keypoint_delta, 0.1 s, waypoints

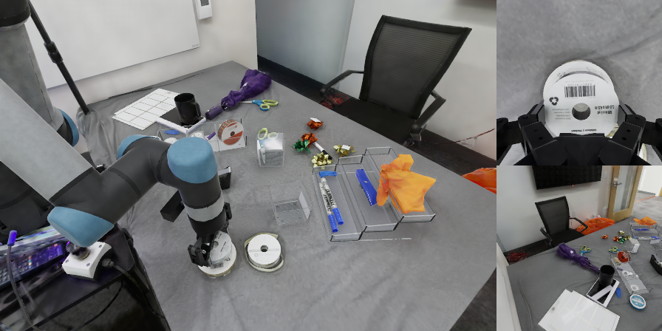R -111 557 325, 0 100 0, 41 0 91, 76. Camera 613, -4 67 74, 100 6 0

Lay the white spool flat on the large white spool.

R497500496503501510495501490
